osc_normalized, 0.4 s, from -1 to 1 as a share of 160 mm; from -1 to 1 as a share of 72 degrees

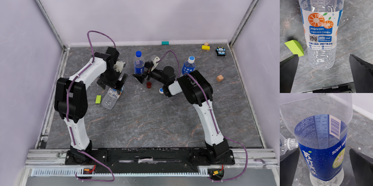R 482 51 87, 49 87 12, 87 -49 -3, 85. L 343 193 95, 12 -5 -99, -39 -92 0, 85. Camera -167 14 948, 49 3 -87, 0 -100 -3

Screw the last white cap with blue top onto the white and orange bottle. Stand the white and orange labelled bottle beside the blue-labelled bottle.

[-0.018, 0.004, 0.012, 0.007, -0.008, 0.009, -0.99, 0.000, 0.000, 0.000, 0.000, 0.000, 0.000, -0.99]
